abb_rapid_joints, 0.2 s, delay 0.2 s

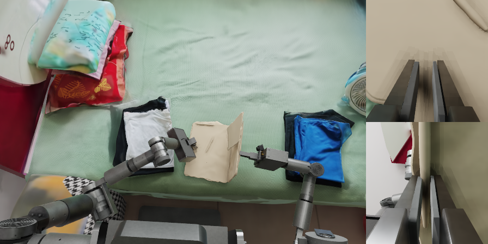R joints 105 -70 -78 -77 109 97 5, 388 -255 191, 15 99 5, 5 4 -100, 5. L joints -109 -102 150 -88 -11 72 1, 477 -64 9, 26 -53 -81, -90 -44 -1, 9. Camera 42 -40 1194, 43 3 -90, 6 -100 -1
T_ROB_R: MoveAbsJ [105.2,-69.9,-77.6,-77.4,109.0,97.0,4.8], vmax, fine, tool0;
T_ROB_R: g_MoveTo 5.3;
T_ROB_L: MoveAbsJ [-109.4,-102.0,149.7,-88.0,-11.4,71.8,0.8], vmax, fine, tool0;
T_ROB_L: g_MoveTo 8.7;

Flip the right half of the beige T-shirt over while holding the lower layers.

T_ROB_R: MoveAbsJ [105.2,-69.9,-77.0,-74.8,110.5,98.3,3.0], vmax, fine, tool0;
T_ROB_R: g_MoveTo 0.7;
T_ROB_L: g_MoveTo 8.1;
